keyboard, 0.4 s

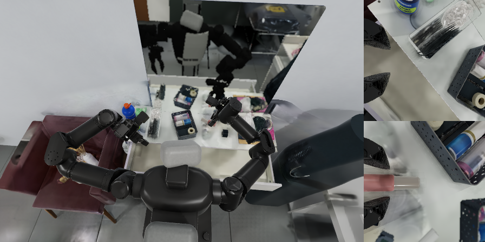R 210 1101 719, -31 94 14, 41 0 91, 52. L -218 1008 520, 24 94 24, 72 0 -70, 43. Camera 1129, 1 84 55, 100 -1 0

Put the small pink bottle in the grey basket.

R> a1 f5 x1 L> x1
